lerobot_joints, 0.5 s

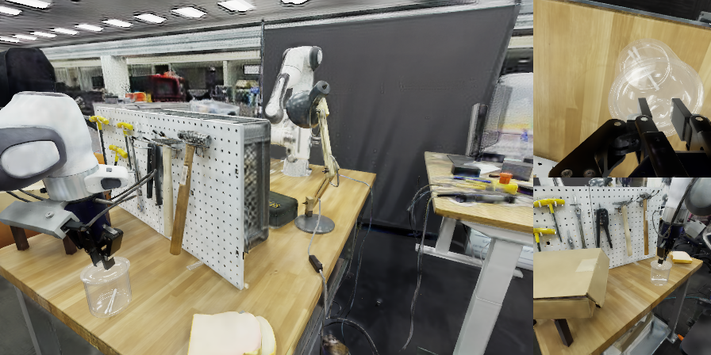R joints 7 7 3 -160 1 174 -3, 404 71 120, 12 3 -99, -18 98 0, 25. Camera 149 -464 469, 84 46 -30, 49 -87 2
{"j1.pos": 7.1, "j2.pos": 7.2, "j3.pos": 2.9, "j4.pos": -159.7, "j5.pos": 0.5, "j6.pos": 174.0, "j7.pos": -2.6, "grip.pos": 29}

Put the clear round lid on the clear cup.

{"j1.pos": 7.6, "j2.pos": 6.4, "j3.pos": 2.4, "j4.pos": -161.9, "j5.pos": -0.1, "j6.pos": 176.5, "j7.pos": -1.9, "grip.pos": 1}
